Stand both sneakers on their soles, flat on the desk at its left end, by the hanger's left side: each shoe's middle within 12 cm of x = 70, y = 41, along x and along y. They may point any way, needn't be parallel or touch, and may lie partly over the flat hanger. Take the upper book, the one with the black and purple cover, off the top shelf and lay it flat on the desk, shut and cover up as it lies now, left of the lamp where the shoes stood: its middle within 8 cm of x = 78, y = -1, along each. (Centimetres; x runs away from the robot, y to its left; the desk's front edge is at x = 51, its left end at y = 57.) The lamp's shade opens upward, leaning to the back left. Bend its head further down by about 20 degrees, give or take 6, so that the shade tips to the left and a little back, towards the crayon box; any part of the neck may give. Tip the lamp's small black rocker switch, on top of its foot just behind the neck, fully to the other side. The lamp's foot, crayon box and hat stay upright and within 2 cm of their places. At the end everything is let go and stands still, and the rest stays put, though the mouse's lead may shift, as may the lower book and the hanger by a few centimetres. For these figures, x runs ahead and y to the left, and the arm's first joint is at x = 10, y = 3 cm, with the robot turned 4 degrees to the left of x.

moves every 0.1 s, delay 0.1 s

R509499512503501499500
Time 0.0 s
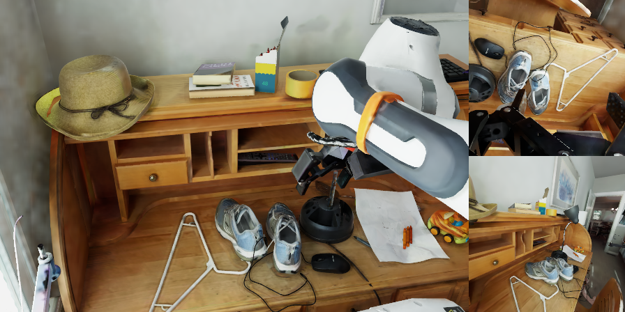C532 R540620414477595520410487459089e569567282

R518497524506501498500
R527496536509502497500
R526498531507501497500
R529498533507501496500
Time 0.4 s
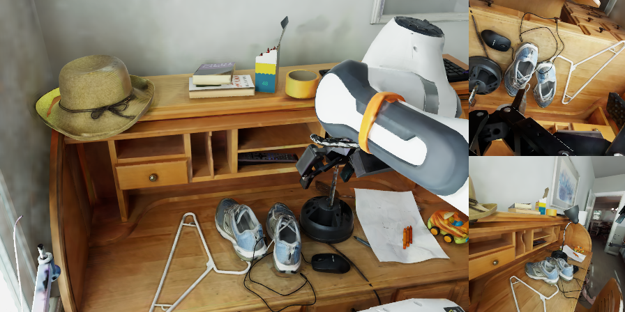C532 R543620419478594525409490460089e569566283

R531496537508501496500
R535495542510501495500
R529496533508501496500
R530496534508501496500
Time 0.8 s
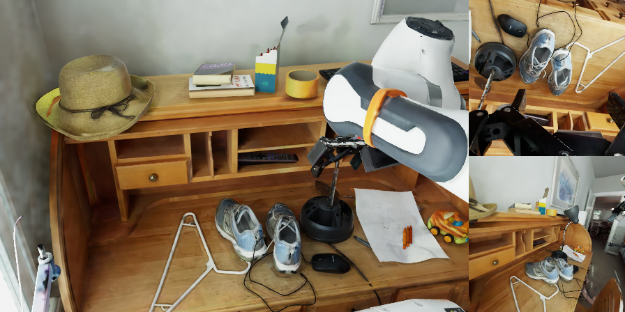C532 R550619429480592534408495461089e569563286

R531495536508501495500
R535494541510501495500
R529496533507500495500
R531496534507501495500
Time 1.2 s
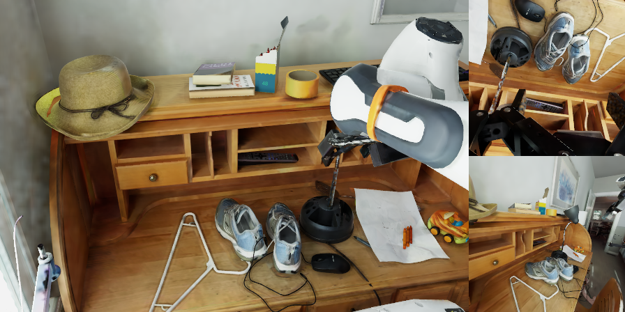C532 R557618438483589542407500463089e568559291

R532495537508501495500
R536494541510501494500
R530496533507501495500
R529497534507501495500
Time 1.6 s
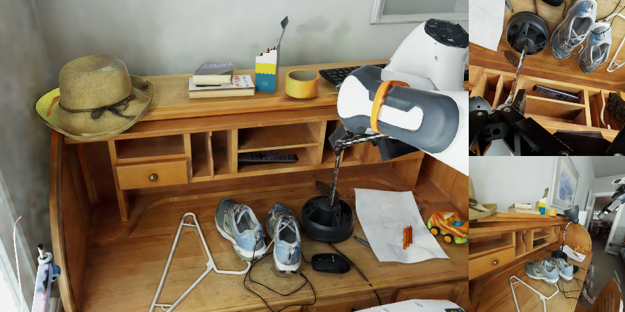C532 R564617448486586549406505465089e568556297

R530495537508501495500
R533494542510501494500
R527496534508500495500
R526496535508500495500
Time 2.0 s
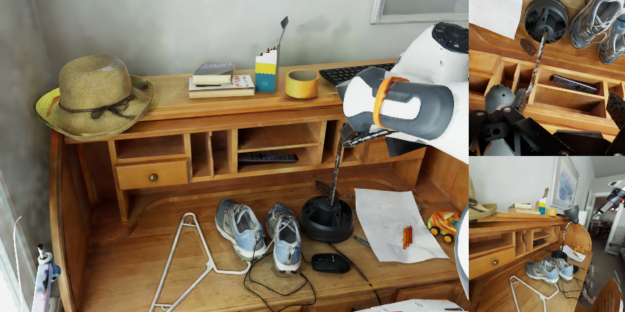C532 R572616457490582557406511469089e567552303

R526495538508500495500
R528493541509500495500
R524494535507499496500
R521495532507499496500
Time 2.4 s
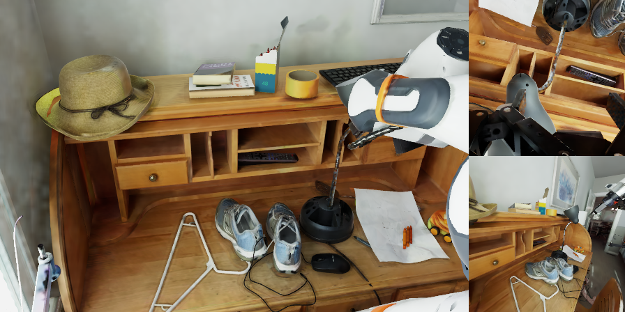C532 R579615466494577563406516471089e568550310

R518495529506500497500
R516495527506500497500
R515495524505500498500
R513495521505499498500
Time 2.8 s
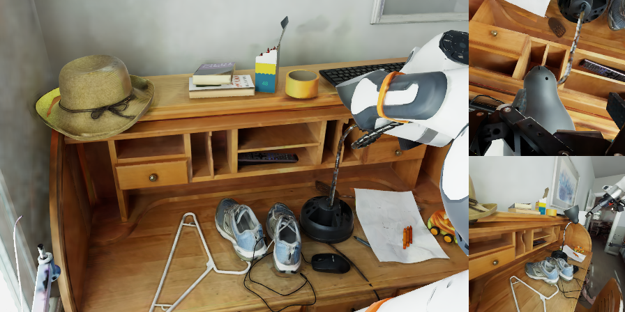C532 R584615473497574567406520473089e569548317

R511495518504499498500
R509495516504499498500
R508495515504499498500
R508496515504499498500
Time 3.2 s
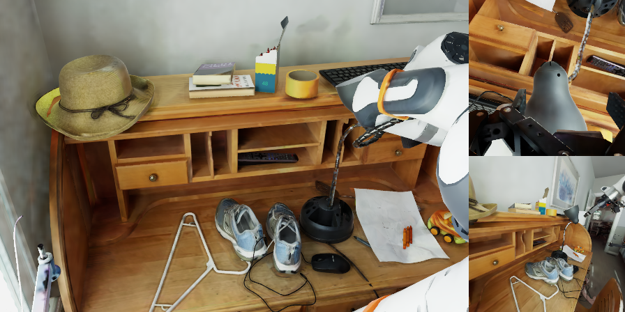C532 R587614477498572569406522474089e570548320

R508496514504499499500
R507496512503499499500
R505496509
R503496508
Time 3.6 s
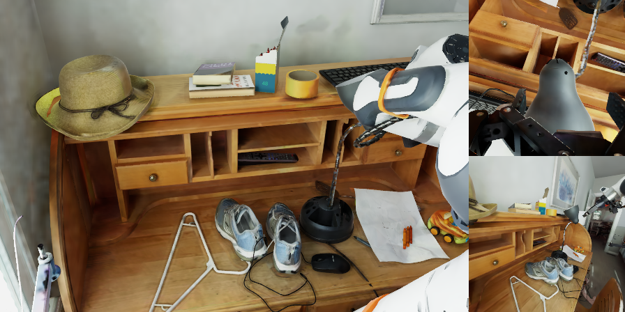C532 R589614479498571571406523475089e571547322

R502496507
R502496506
R502497506
R502497505
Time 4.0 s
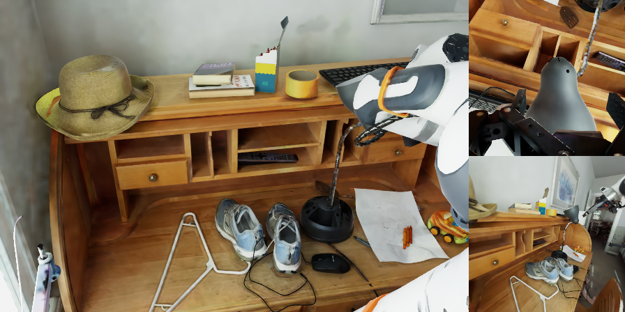C532 R589614480498570571406523474089e571547323

R501499503
hold
hold
hold
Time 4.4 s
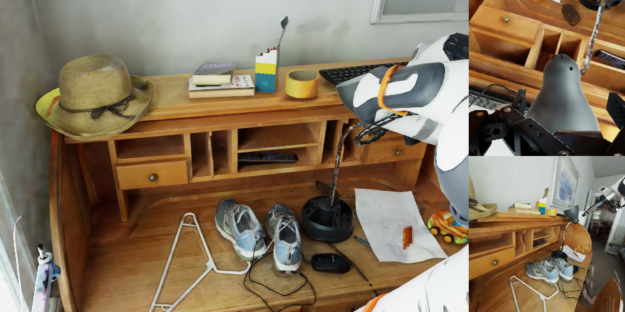C532 R589613481498569572406524474089e571547324

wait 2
R500510510
R500518518500501500500
R500524524
R500520520
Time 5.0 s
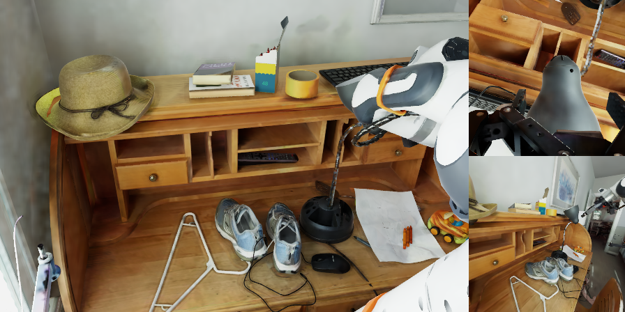C532 R589616483497569572406523474089e571547327

R500517519499502499500
R501513517
R502512515
R502510513
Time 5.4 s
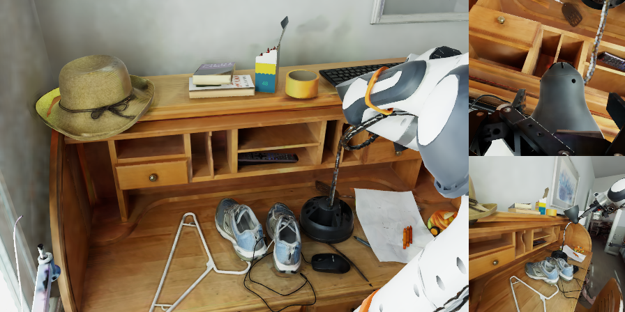C532 R588621488498569572406523475089e570546335

R501509511
R501508510
R501507509
R501507508
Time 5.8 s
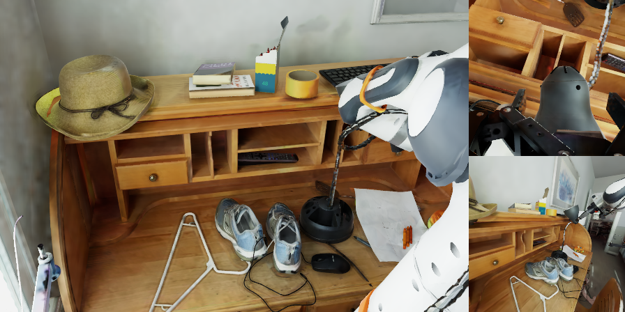C532 R589624492499569572406523476089e570546340

R500507508500501499500
R500505506
R500503503
R500502502
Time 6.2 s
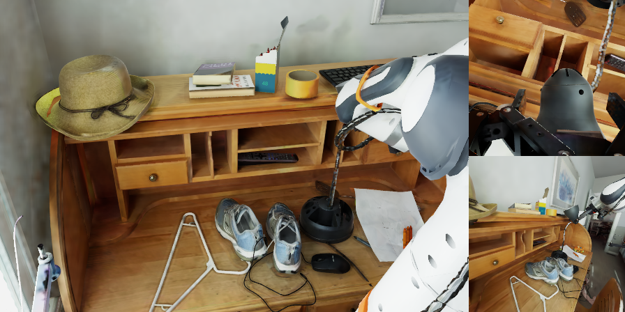C532 R589626494499569572406524476089e569546343

hold
hold
R500501500500500501460
R500501500500500501460
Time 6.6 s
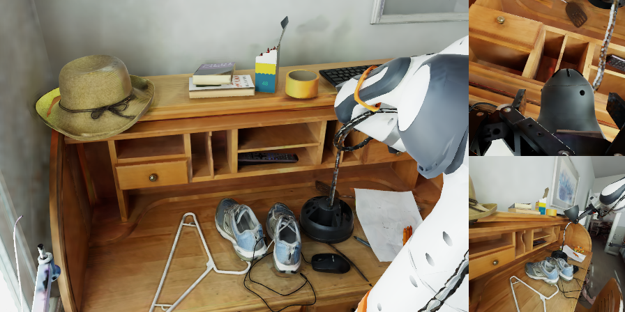C532 R589626494500569572406524476088e569546343

R499500500500500500460
R499500499500500500460
R499499499500500500460
R499499499500500500460
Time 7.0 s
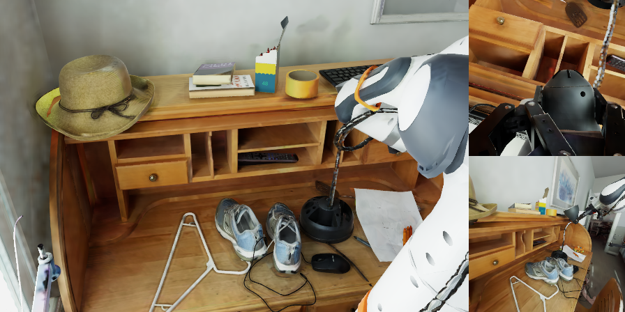C532 R589626494500569572406524477054e569546344

R499499499500500500460
R499499499500500500460
R499499499500500500460
hold
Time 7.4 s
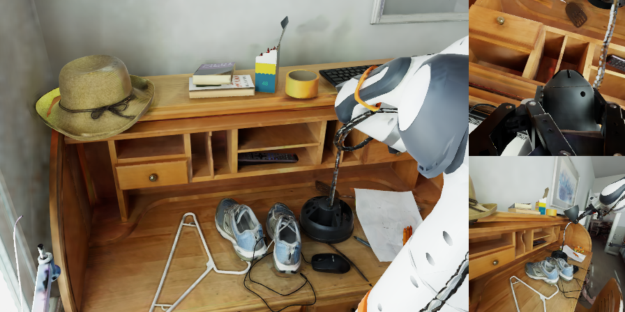C532 R589626494500569572406524477053e569546344

hold
hold
hold
R495497501499500496490
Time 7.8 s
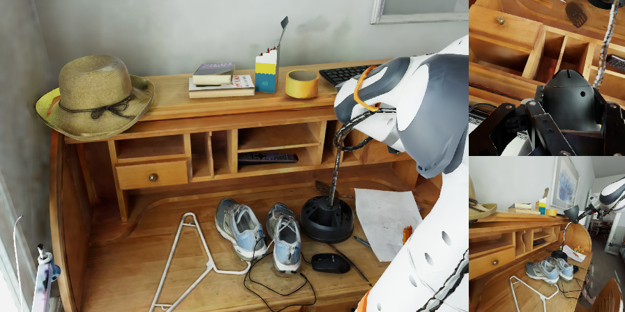C532 R589626494500569572406524477053e568546344

R490495502498500492490
R487493504497500488490
R487493505497500486490
R489494505496500486490
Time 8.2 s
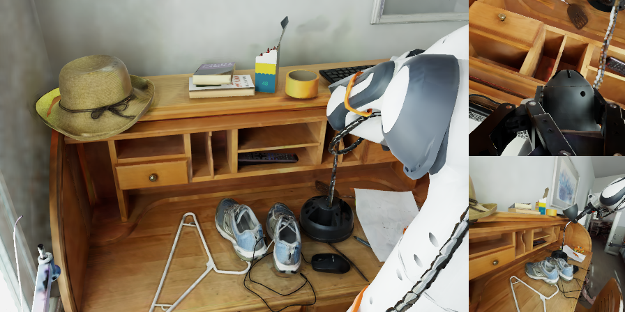C532 R585625494505570571408531476053e564545343

R490495505496501486490
R492496505496501487490
R493497505496501488490
R496498505496501490490
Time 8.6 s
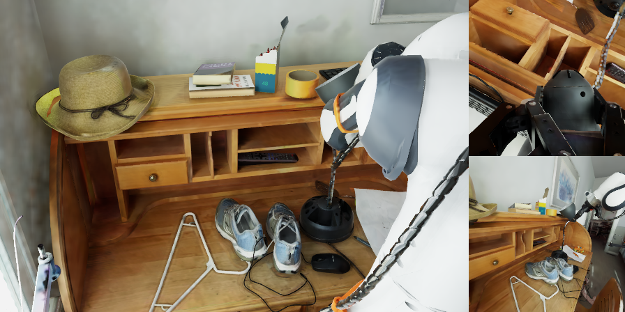C532 R579623495514570570414543474053e558545344

R500499504497502493490
R501500504497502494490
R500500504497502493490
R498499505496502492490
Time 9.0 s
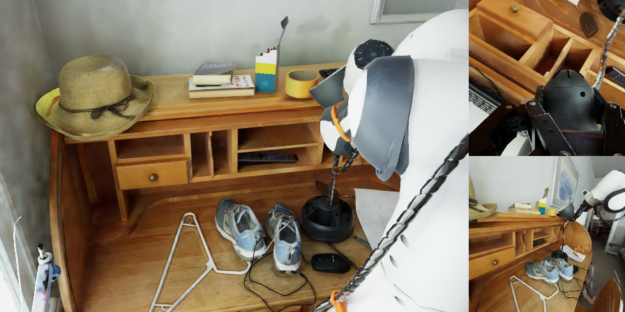C532 R577622496519570569417549473053e556544344

R498499505496502492490
R500499504497502494490
R503500503498502496490
R505500502498502498490
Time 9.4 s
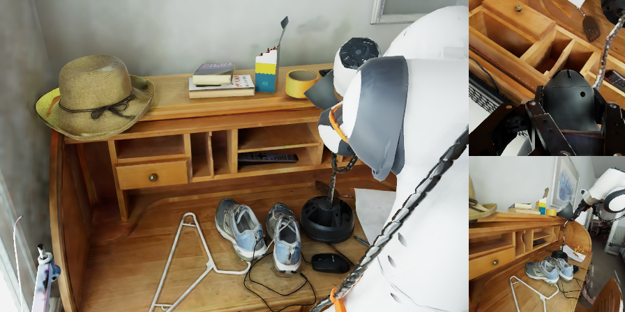C532 R575622496523570567420553472053e555544345

R505500502
R505500502
R505500502
R504500502
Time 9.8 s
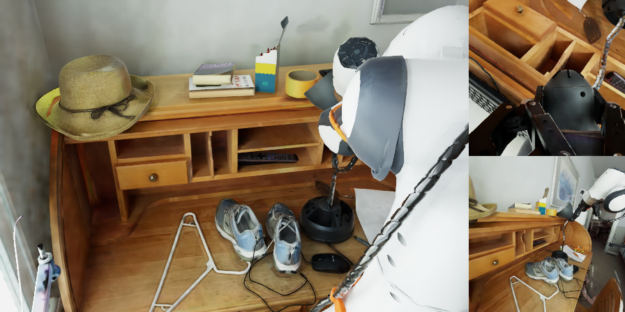C532 R576622496524570567420554472053e555544345

R502499502
R502499501
R502499502
R501499502
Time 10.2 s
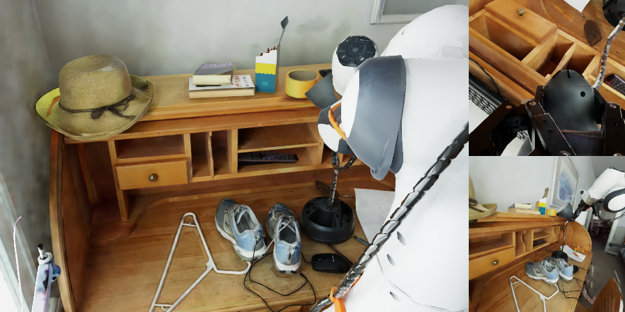C532 R576622496525571566420554472053e555544345

R501499502
R501499502
R501499501
hold
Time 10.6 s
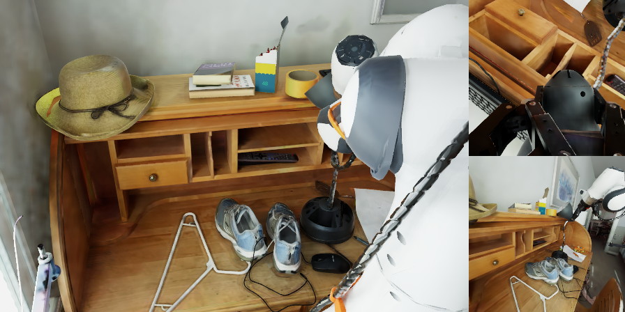C532 R576622497525571566420554472053e555545346

hold
hold
hold
hold
hold
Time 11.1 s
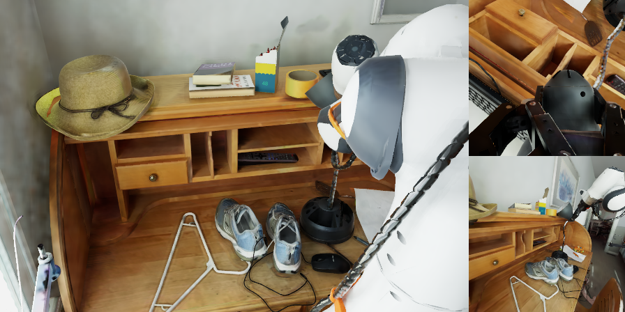C532 R576622497525571565420554473053e555545346

R500499501501500500536
R500499501501499500536
R500499501501499500536
R499501500501500501527
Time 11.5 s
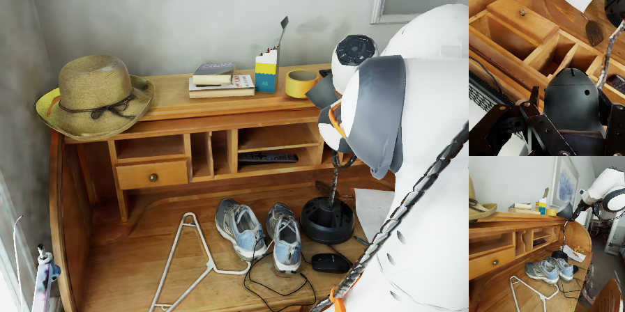C532 R577621497526571566421554473067e555545346

R497504498500499501518
R497506497500499501508
R497506497
R498506496
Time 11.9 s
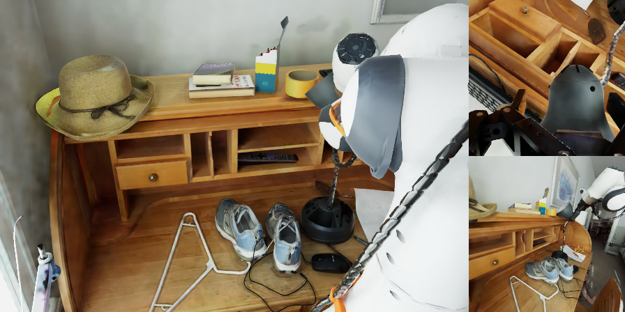C532 R577620498526570566421555473089e555545346

R498504496
R499502496
R500501497
R501499497
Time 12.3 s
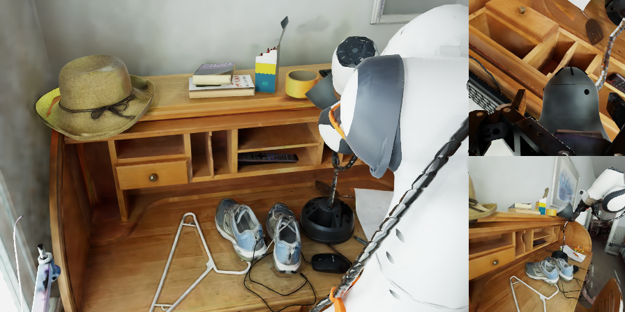C532 R576622498525570566421554472089e555545346

R501499497
R494482482
R487465466
R478470456497500501500
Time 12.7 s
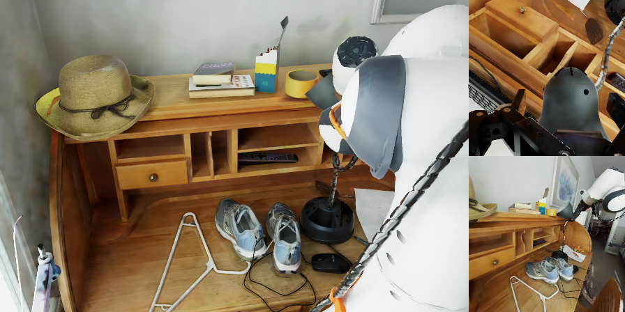C532 R576620497525570567420554473089e555544344

R470483449494500502500
R466497449491500503500
R465514455490500504500
R466524462489499505500
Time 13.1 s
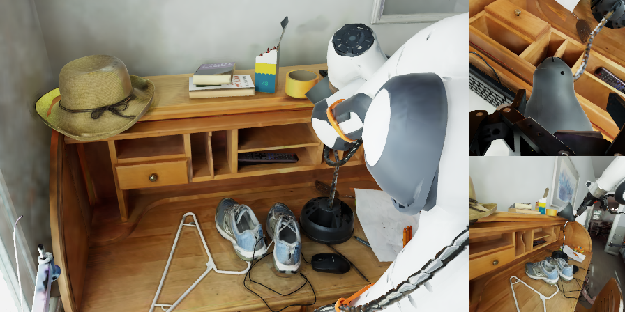C532 R569614485523572565419551472089e557544331

R466531466489499505500
R475525475491500504500
R474526479491500503500
R472527481491500503500
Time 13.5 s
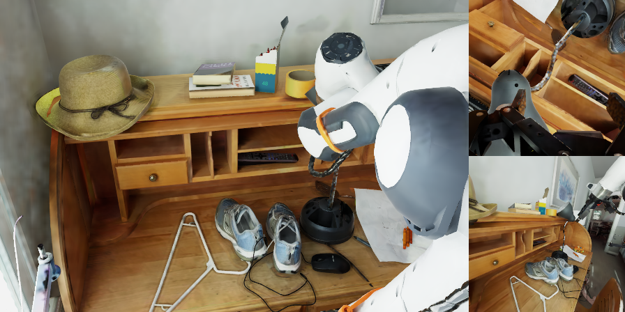C532 R560622477519578560417545467089e558545326

R468531482490500504500
R474525485492501504500
R473527490491501504500
R472530494491501504500
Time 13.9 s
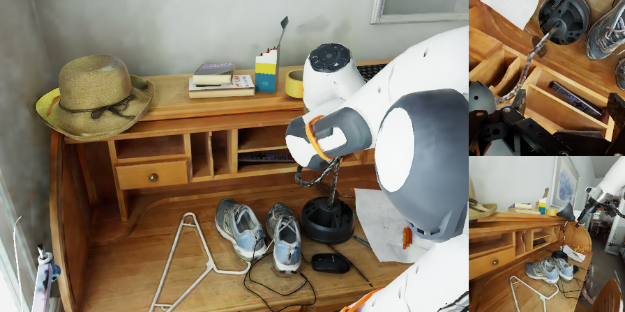C532 R552630472515583554416539463089e558545327

R468535497490501504500
R474530499491501503500
R473531503491501503500
R472532507490501504500
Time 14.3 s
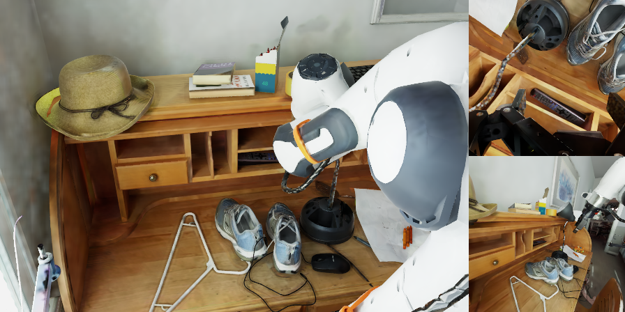C532 R545639470511587549414533460089e557544331

R468535510490501504500
R474527512492500503500
R474529516492499502500
R473530519492499503500
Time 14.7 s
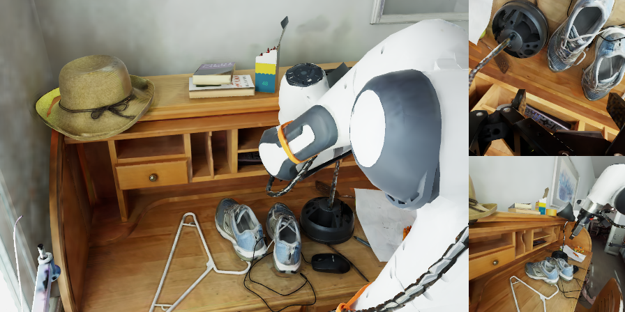C532 R537649470507591541412526459089e554544339

R470534521491499504500
R475528520493498503500
R475529522493498502500
R474531523493498502500
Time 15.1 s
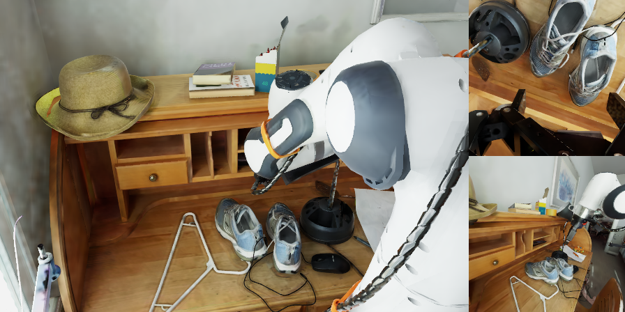C532 R530658472503594534411519458089e550545348

R470535524493498503500
R474529521494498502500
R472531522494498503500
R470532522494498503500
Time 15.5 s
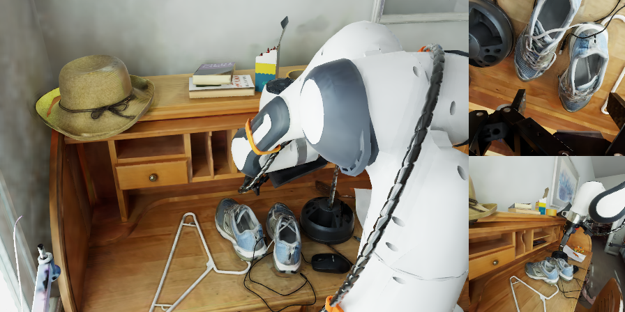C532 R523666476500596528411513457089e545547358

R467534523493497504500
R471530520494497503500
R473528519494497503500
R476525517494498502500
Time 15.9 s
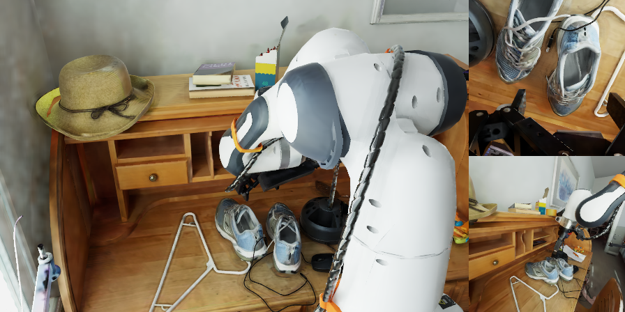C532 R516675480497597524411508456089e539551367

R478522515494498502500
R480519512494498502500
R483516510494498502500
R485513508495498502500
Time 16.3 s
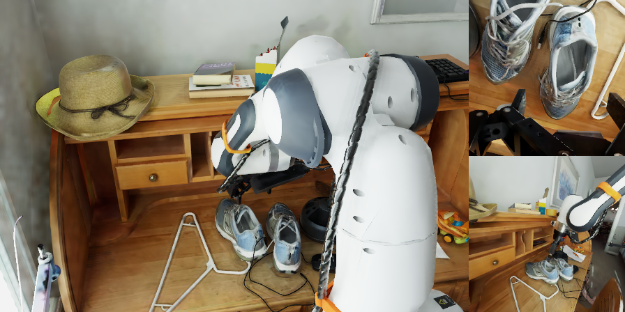C532 R512681483495598521411505455089e536554373

R486511506495498502500
R487510505495498502500
R487510504495498502500
R487510505495498502500
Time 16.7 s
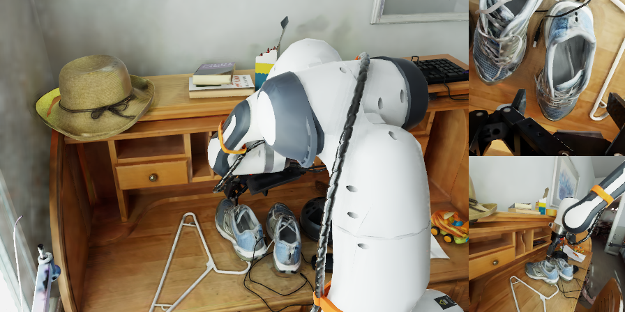C532 R510684485494598520411504455089e534556376

R488509504495498502500
R490507503496498502500
R491505502496497502500
R492504501496497502500
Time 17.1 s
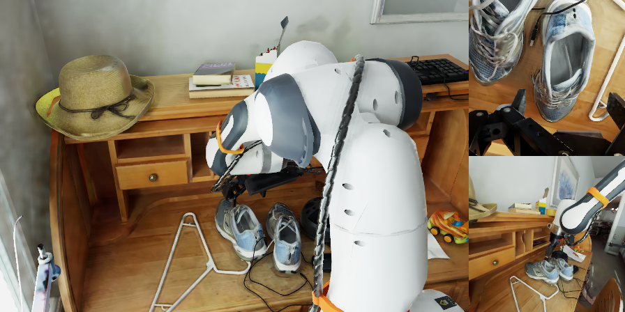C532 R509685485494598519411503455089e534558378

R492503501496498501500
R492503500496498501500
R493502501497498501500
R495502501
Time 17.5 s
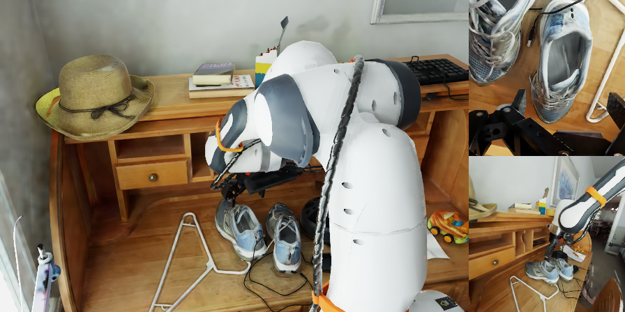C532 R507686485493598516411501454089e534558379

R498501501
hold
hold
hold
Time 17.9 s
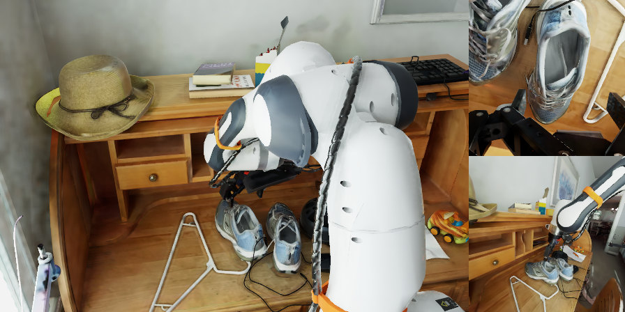C532 R507686486492599515412500453089e533559380

hold
R499514502500503500500
R498528504500505500500
R497535506501506500500
R496538510502505500500
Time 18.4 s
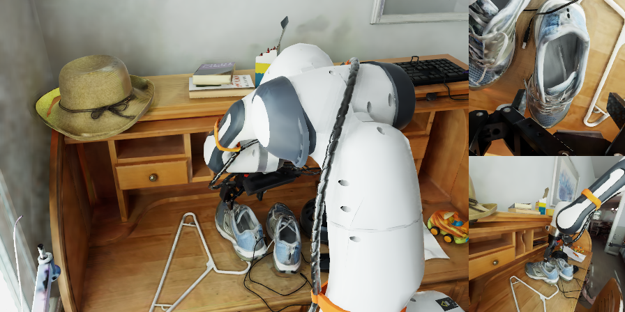C532 R506689485492599513411499454089e533560381

R496534512503504500500
R496529512503504500500
R498518511503503500500
R498514510503503500500
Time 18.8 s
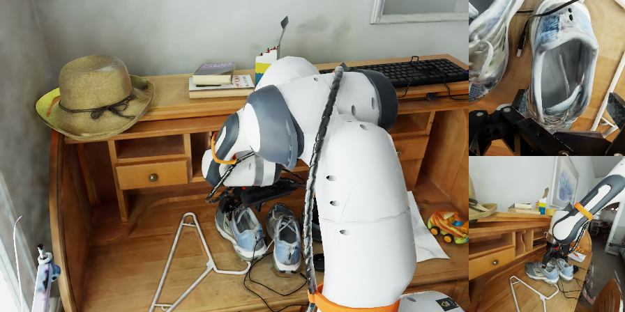C532 R506700486493599513410499456089e530565387

R498511509503503500500
R498511509503503500500
R498511508503502500500
R498511508503502500500
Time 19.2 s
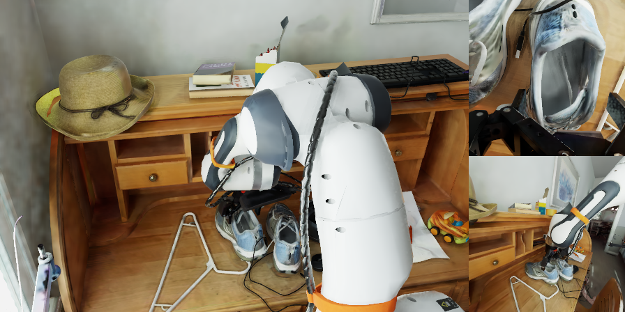C532 R505703487493599513410499456089e529568389

R498511508503502500500
R499511508503502500500
R499508507504502500500
R499505507504502500500
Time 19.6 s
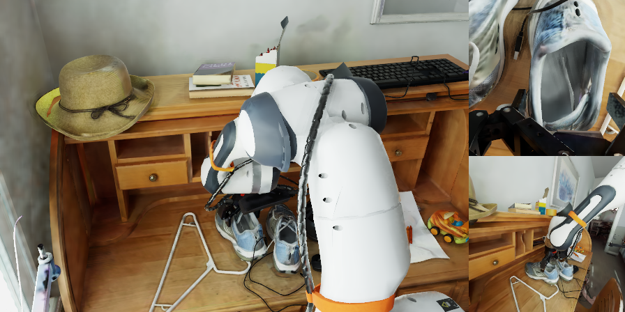C532 R505706488493599512410499456089e529569391

R499503506503502500500
R499501505503502501500
R499500505503502501500
R499500505503502500500
